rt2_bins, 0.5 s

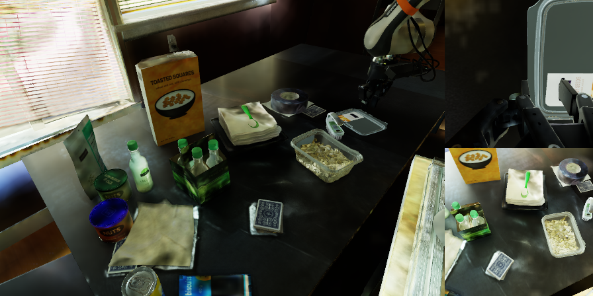R 294 -539 54, -1 1 -100, 55 84 1, 38. Camera 203 501 549, 49 -63 -60, -81 -58 -5

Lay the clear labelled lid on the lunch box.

0 128 128 129 128 128 128 145
